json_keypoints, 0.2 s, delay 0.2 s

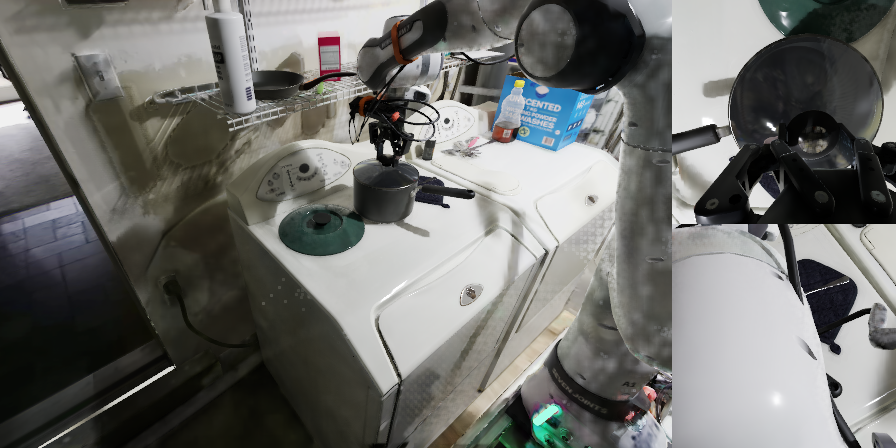R 619 -109 160, 1 0 -100, 99 11 1, 55. Camera 2 512 570, 66 -47 -59, -59 -81 -1
{"arm": {"points": [618.3, -109.1, 279.8, 581.8, -112.8, 159.5, 656.4, -104.8, 160.1]}}

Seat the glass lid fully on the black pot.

{"arm": {"points": [617.7, -107.5, 276.3, 569.9, -111.4, 156.2, 665.6, -101.3, 156.4]}}
